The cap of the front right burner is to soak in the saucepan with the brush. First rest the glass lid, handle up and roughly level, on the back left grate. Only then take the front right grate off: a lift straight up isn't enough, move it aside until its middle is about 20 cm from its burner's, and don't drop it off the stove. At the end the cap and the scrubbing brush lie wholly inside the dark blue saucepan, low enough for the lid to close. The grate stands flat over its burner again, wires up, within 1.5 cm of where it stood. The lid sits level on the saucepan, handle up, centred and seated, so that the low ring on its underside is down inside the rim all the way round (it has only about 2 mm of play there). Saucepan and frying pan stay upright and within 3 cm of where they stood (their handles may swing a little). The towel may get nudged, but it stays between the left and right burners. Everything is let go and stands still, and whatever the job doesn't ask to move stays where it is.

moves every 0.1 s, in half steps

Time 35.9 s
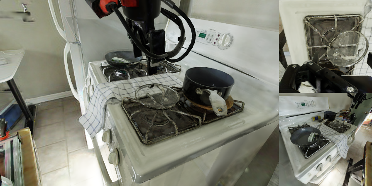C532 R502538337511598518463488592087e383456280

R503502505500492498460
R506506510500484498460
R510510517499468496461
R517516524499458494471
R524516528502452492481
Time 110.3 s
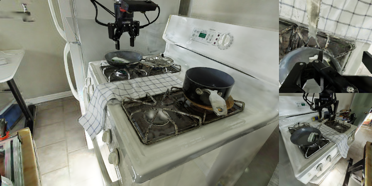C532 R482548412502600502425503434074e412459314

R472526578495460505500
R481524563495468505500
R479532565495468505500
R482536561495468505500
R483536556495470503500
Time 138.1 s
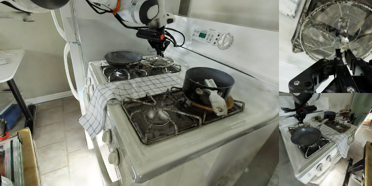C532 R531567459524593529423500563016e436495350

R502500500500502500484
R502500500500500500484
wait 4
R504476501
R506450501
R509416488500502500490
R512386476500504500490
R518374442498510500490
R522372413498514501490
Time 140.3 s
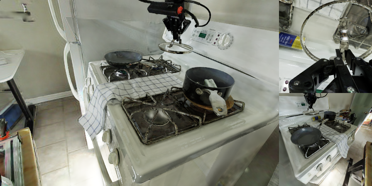C532 R544538428526593525434498575016e434478334

R515468403497506497490
R510472422497504495490
R513472417497504495490
R514474415497504495490
R518472406497504495490
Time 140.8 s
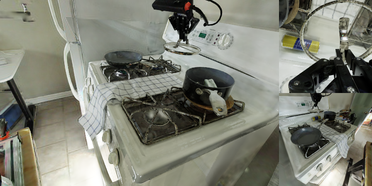C532 R548535414526594523438498578016e433473328

R514476423
R515476419497502495490
R516478415497502497490
R518478406497504497490
R512480423
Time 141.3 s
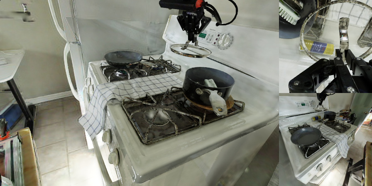C532 R553533400527594521441499581016e432470323

R511482418
R511482416496500499490
R516484407496502499490
R509484426
R508484422498500501490
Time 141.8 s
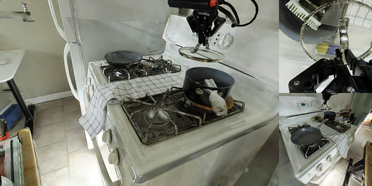C532 R559533386528594519444500583016e432468319

R507484419498500501490
R508484414
R505484427499500504490
R500492436
R498496448
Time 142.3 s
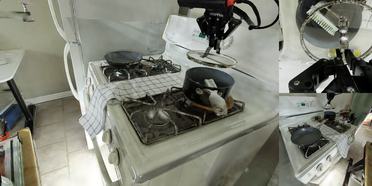C532 R563533373527595517446500584016e433468316

R496500456500498502490
R495502462
R494498466
R493494476
R492494484
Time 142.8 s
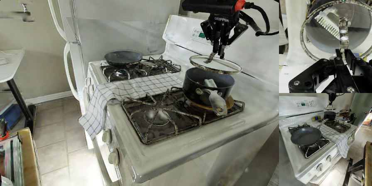C532 R564535368526595516446500584016e433468314

R490498489
R490502491
R492504492
R496504493
R497498495
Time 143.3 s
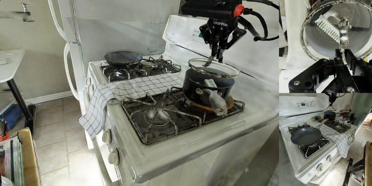C532 R563538367525596516446500584016e433468314

R497492495
R499488496
R499486496
R499484498
R499484498
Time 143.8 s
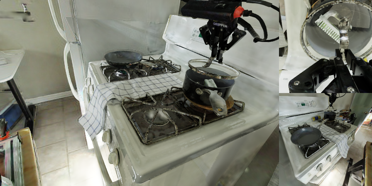C532 R563538367525595516445500584016e433467314

R497486495
R495490497
R495494497
hold
hold
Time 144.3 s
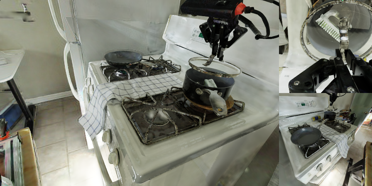C532 R562536366526595518445500583016e432466313

R501504502
R501502504
R503502503
R504500501
R504500501
R504500499
R504500501
R504500501
R503500503
R501516502
R498528501
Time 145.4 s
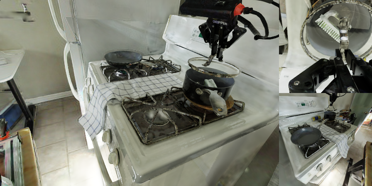C532 R562537366527595517445500583016e432466313

R498532501502500500490
R496536501
R498534501
R498526501
R499522504
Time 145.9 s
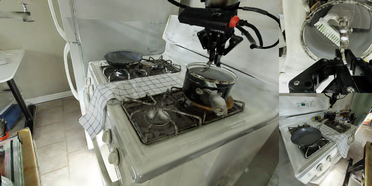C532 R562542366526595518445499584016e432466313

R501518504
R501516504503500497490
R499514504503498495490
R498514501506498493490
R492514500506498493490
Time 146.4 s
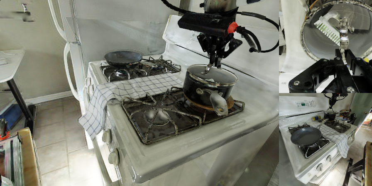C532 R563544367529594519445500584016e432467314

R488514499505498495490
R486510497505498495490
R486504499503498495490
R484502498
R484502498
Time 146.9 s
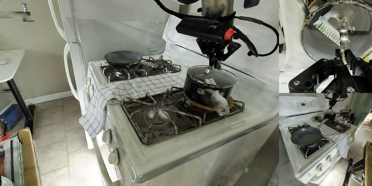C532 R564546367532592521446500584016e431466313

R486502499
R486502499
R486504499
R488502499
R492502498
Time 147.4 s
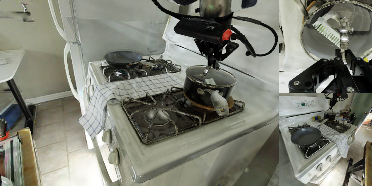C532 R562546367533592522445500583016e430465312

R497502497
R499502498
hold
hold
hold
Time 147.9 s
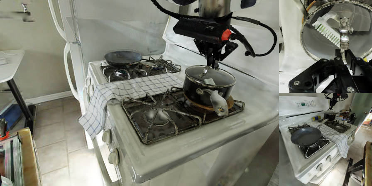C532 R562546367532592522445500583016e430465312

hold
hold
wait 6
R500502498500500502529
R500502498500500502529
R500502498500500502528
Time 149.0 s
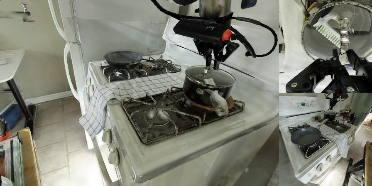C532 R562546366532592522445500583030e430465312

R500500502500500502519
R501498504500500500509
R501498506
R503498507
R503498505
R501498504
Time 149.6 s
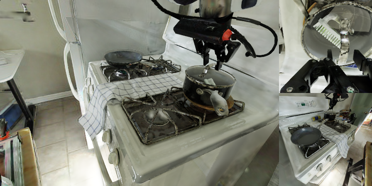C532 R562546366532592522445500583045e430465312

hold
hold
hold
R498476500
R495452497
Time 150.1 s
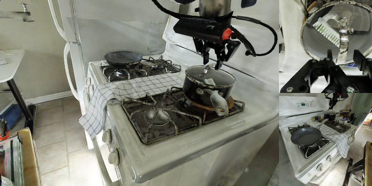C532 R562545367532592522444500583045e429464311

R478420489
R461396483
R430390467
R405392457
R394410453
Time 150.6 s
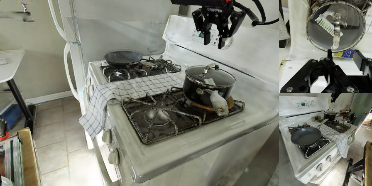C532 R555526363533592521445501583045e422460305

R388428451
R403452459
R419470469
R445490481
R465504492
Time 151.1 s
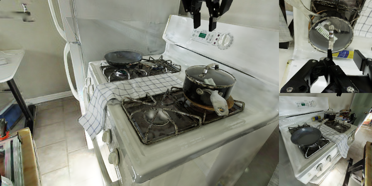C532 R542516357533592521445500583045e410456295

R478512497
R485514501
R487512501
R489508502
R491504502
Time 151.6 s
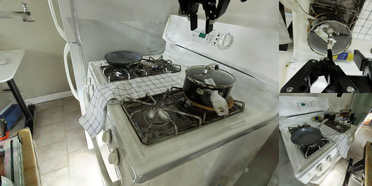C532 R541517357531593521445500583045e409456294

R494500501
hold
hold
hold
R506500501
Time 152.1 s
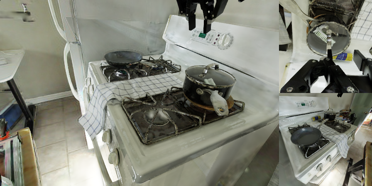C532 R539517357532592522445500583045e408456294

R506502501
R504502501
R504502501
hold
hold
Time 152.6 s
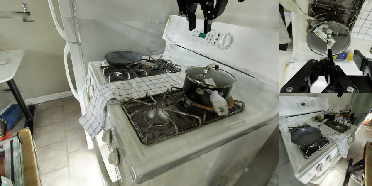C532 R540517357532592522445500583045e408456294

hold
hold
hold
hold
hold
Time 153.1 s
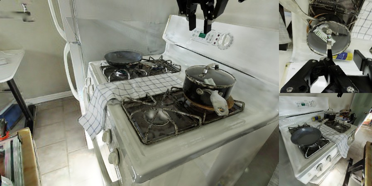C532 R540517357532592522445500583045e408456294

hold
hold
hold
hold
hold
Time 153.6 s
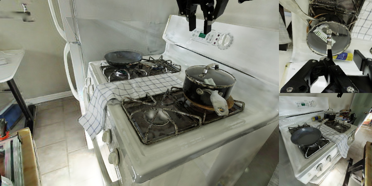C532 R540517357532592522445500583045e408456294

done
